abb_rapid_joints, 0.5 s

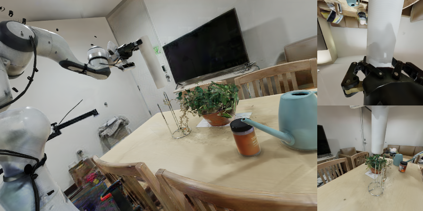R joints 69 29 -36 -88 -75 94 109, 664 217 572, 56 -83 0, 83 56 0, 82. Camera 163 -541 429, 47 85 -22, 76 -52 -39
MoveAbsJ [68.8,29.0,-36.0,-87.5,-74.7,93.8,109.2], vmax, fine, tool0;
g_MoveTo 82.2;

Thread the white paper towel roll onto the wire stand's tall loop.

MoveAbsJ [69.3,27.5,-36.2,-89.7,-75.4,94.7,109.4], vmax, fine, tool0;
g_MoveTo 42.0;
